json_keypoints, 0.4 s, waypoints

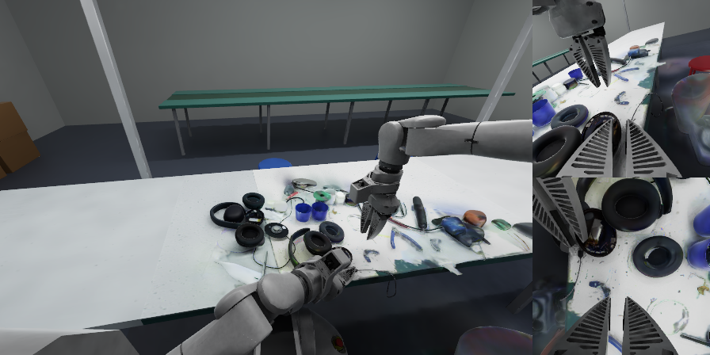R 282 -298 62, 0 0 -100, 97 24 0, 23. L 178 -206 34, 57 -70 -44, -82 -50 -27, 21. Base. Camera -237 26 578, 86 1 -51, 2 -100 0
{"right": {"points": [282.4, -298.3, 182.2, 261.3, -302.9, 62.2, 302.9, -292.8, 62.1]}, "left": {"points": [110.0, -122.5, 87.3, 161.4, -216.1, 29.0, 194.9, -195.7, 39.9]}, "base": [0.0, 0.0, 0.000]}

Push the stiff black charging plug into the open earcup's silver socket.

{"right": {"points": [282.5, -299.0, 182.4, 261.2, -303.9, 62.5, 303.1, -293.8, 62.3]}, "left": {"points": [110.0, -122.5, 87.5, 170.0, -211.0, 32.0, 186.4, -200.9, 37.4]}, "base": [-0.3, -0.2, 0.000]}
